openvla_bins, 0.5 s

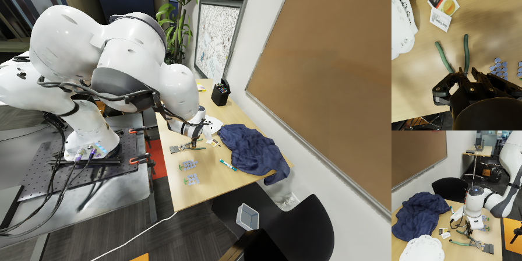R -20 110 872, -10 67 74, 2 74 -67, 36. Camera 754, 10 -68 -73

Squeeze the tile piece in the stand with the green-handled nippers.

128 128 128 128 129 128 106
